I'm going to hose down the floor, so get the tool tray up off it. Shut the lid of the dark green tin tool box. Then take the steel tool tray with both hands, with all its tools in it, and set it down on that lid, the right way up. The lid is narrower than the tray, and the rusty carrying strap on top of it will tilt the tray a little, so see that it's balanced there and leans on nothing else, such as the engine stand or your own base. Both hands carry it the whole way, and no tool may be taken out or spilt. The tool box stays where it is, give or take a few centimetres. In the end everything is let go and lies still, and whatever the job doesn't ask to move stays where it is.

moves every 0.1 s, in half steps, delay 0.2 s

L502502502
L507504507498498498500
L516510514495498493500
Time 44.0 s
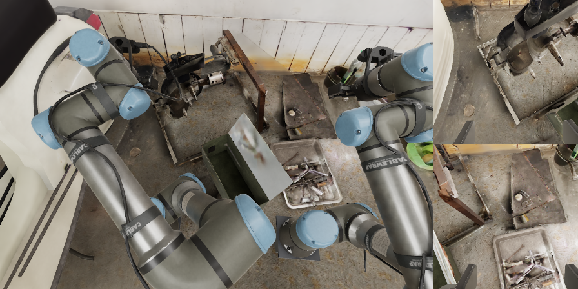C562 R602652374502587549600501493087 L433654383503588548600500494088

L525516522491496489500
L535520527489494488500
L544526532486492486500
L555530538484490486500
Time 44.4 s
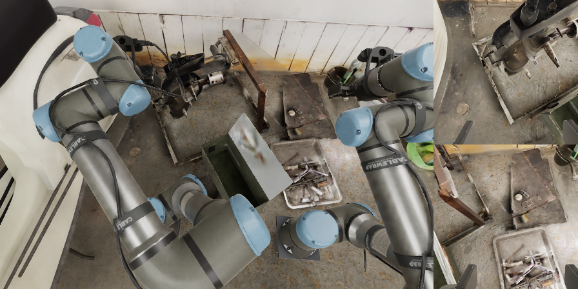C562 R602652374502587549600501493087 L437656386506589545600495496088

L567538544480490485500
L579544545478488487500
L591552545475488488500
L603558543475486490500
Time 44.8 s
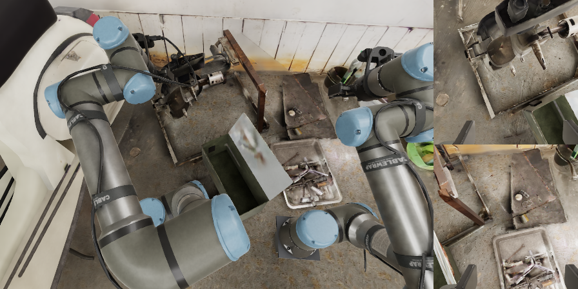C562 R602652374502587549600501493087 L447662393512593536599486503088

L616564538473486494500
L625570534472484496500
L636576525474484500500
L643580516475484505500
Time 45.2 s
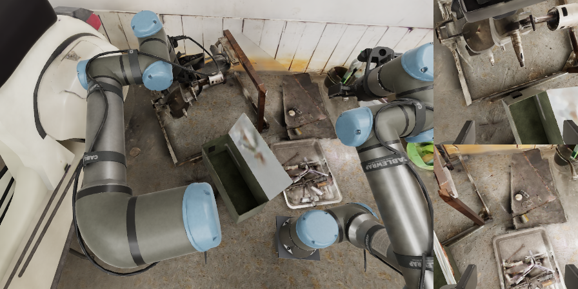C562 R602652374502587549600501493087 L467673400515597521597482515088

L649584505477484509500
L650588493476484511500
L652590481480486513500
L650590470484486516500
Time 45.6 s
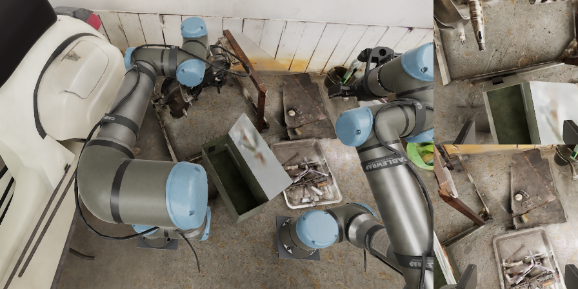C562 R602652374502587549600501493087 L493688403510599506595488528088

L643590459487488518500
L634588452489488519500
L623582446492490517500
L611576445496490518500
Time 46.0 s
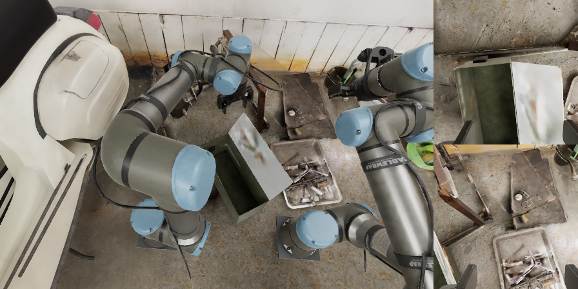C562 R602652374502587549600501493087 L520705397500600496593501537088

L597570445498492516500
L580560449498492514500
L563548456499494510500
L545536466499496508500
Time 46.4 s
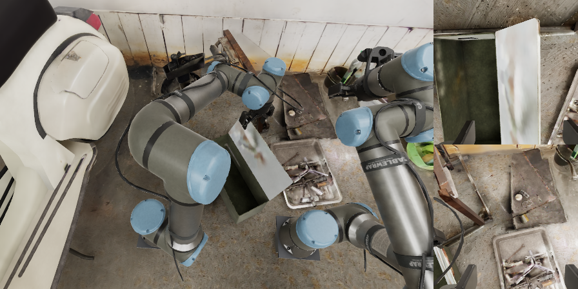C562 R602652374502587549600501493087 L540719386490599493590512542088

L527524480
L513510492
L504502499
hold
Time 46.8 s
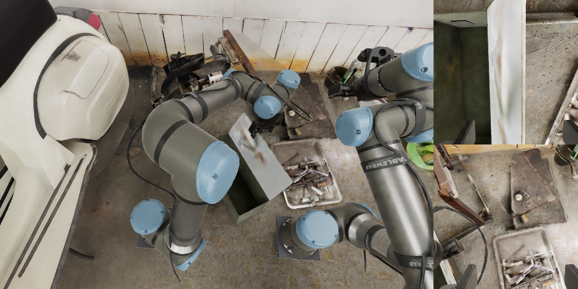C562 R602652374502587549600501493087 L548725381485599492588517544088

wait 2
R504510499 L498504498500500500495
R509522495498498502500 L498508498500500500495
R509520495 L498506498502500500495
R509520495 L491508495502500500462
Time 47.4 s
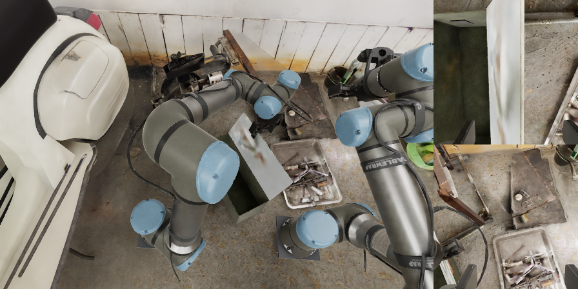C562 R602653374502587548600501493087 L548725381485599492588516544086

R510522497498500500500 L481512491500500500463
R513530494496498501500 L475514488500500500463
R513528494 L473514488500500500478
R513530494 L475514488500500500493
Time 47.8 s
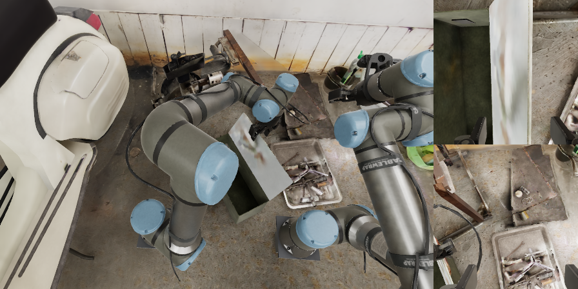C562 R604657373501588547600502494087 L546727379485599492588517544060

R513530496498500502494 L473504488500500498500
R513530494496498501494 L473494488503500494500
R513530494496498501494 L472488486505500493500
R513530494 L472488486505500491500
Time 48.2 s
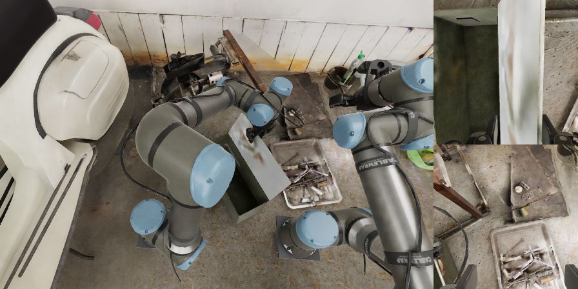C562 R607662372500589545600503495085 L541729377486599493588516544046

R513528496498498502500 L472488486503500492500
R513530494 L472490486503500492500
R513530494496498501500 L473492488503500492500
R513530494 L471494488505498491500
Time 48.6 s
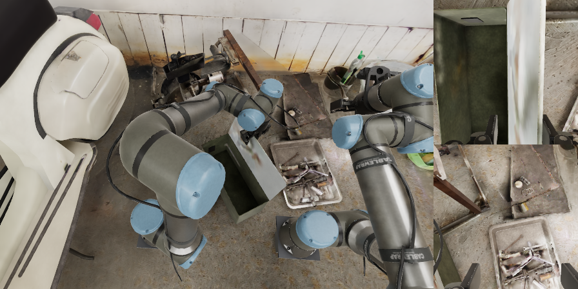C562 R609668371499590544600504496082 L536727374491599495589510544046

R513528496496498501500 L471494488505498493500
R511530493 L472494486505500493500
R511530493496498501495 L474496486503500492500
R513530494496498501495 L472498486503500492500
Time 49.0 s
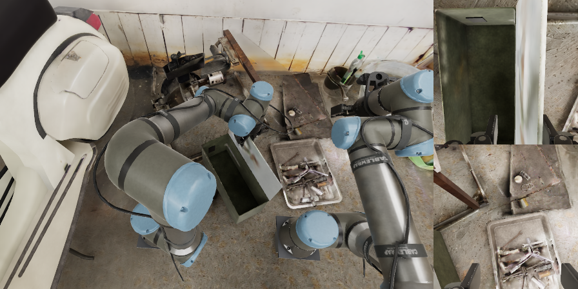C562 R611673370498591542600504497082 L531726372496600498589505545046

R515530494 L472500486503500492500
R513530494498498502500 L472500486505500493500
R511530493498500502500 L471502488505500493500
R513530496496498501500 L471504488505500493500
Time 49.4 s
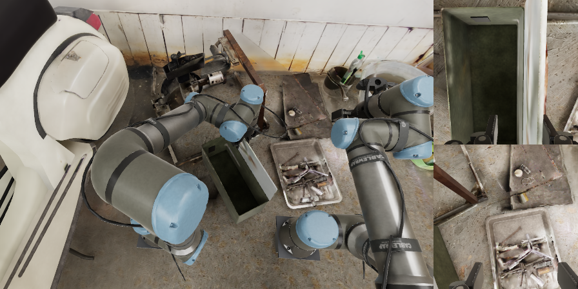C562 R613679369496592540600505498076 L526726369501600500589499545046

R513530494 L471506488503500492500
R513530494496498501500 L474508486503500490500
R513530494 L474508486503500492500
R513530496496498501500 L474508486505500493500
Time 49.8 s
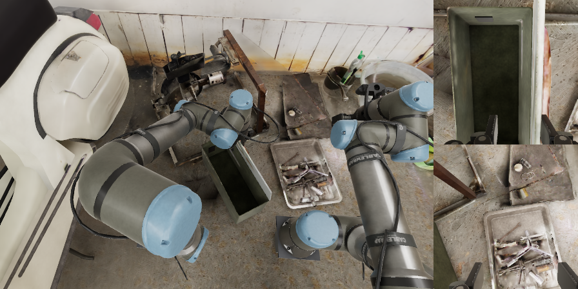C562 R616684368495592538600506499076 L521727367506600503589494545046

R513530494498498502495 L474510486505500493500
R513530494498498502495 L473512488505500493500
R513530494498498502500 L473514488503500492500
R513530494496498501500 L475514488503500492500
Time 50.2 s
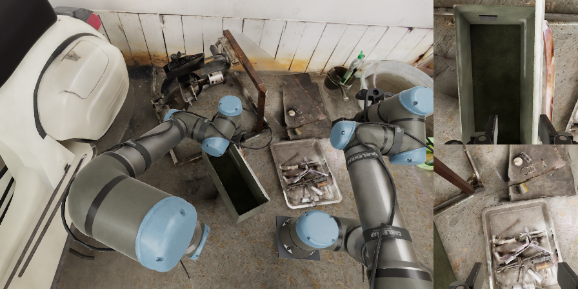C562 R618689367494593536600507500074 L516729364510599506589488545046

R513530494 L475514488503500492500
R513530494496500501500 L477516489505500493500
R511530493 L477518489505500493500
R511530493496498501500 L477518489503500492500
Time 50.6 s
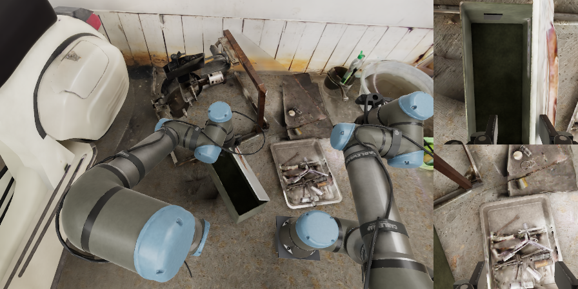C562 R620695366493594534600507501071 L512732362515599508588483544046

R513530494 L477518489503500492500
R513528496497498504500 L479518489503500492500
R513530494497498504495 L481522491505500493500
R513530494496498501495 L481524491505500493500
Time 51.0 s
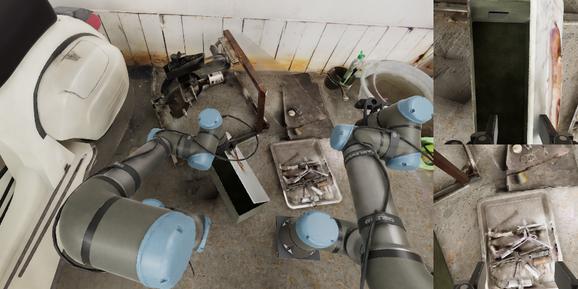C562 R622700365492594532600508502071 L507735360520598510587478544046

R513530494496498499495 L481524491505500493500
R513530494 L483524492503500492500
R513530494498498502500 L483522492503500492500
R513530494 L485524494503500492500
